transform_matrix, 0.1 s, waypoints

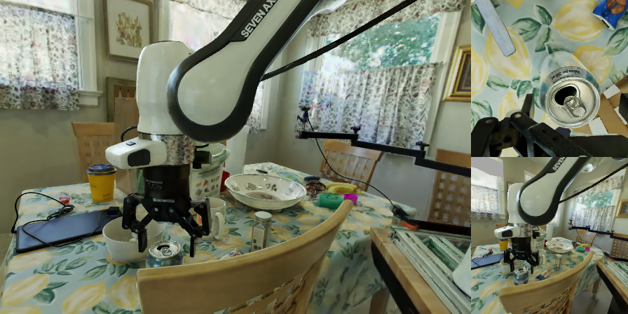R 591 77 115, -2 0 -100, -99 -10 2, 87. Camera 424 453 384, 15 -97 -21, -98 -17 7
matrix: 0.103 -0.994 -0.019 0.591 -0.995 -0.103 -0.005 0.077 0.003 0.020 -1.000 0.115; gripper: 0.087

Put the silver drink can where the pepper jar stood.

matrix: 0.108 -0.994 -0.004 0.597 -0.994 -0.108 0.004 0.076 -0.004 0.003 -1.000 0.086; gripper: 0.088
